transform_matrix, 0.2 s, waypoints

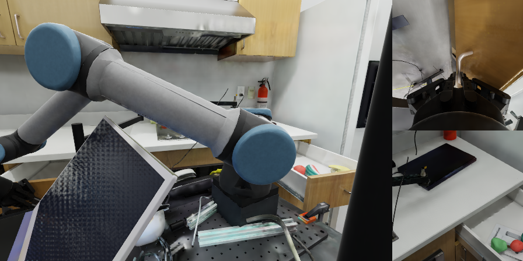R 391 600 90, 29 -57 -77, 86 -20 47, 14. Camera -387 362 503, 86 -45 -24, -46 -89 0
matrix: 0.421 0.860 0.289 0.391 0.799 -0.201 -0.567 0.600 -0.429 0.470 -0.772 0.090; gripper: 0.014

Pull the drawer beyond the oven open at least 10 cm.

matrix: 0.430 0.859 0.278 0.374 0.787 -0.205 -0.582 0.604 -0.442 0.469 -0.764 0.089
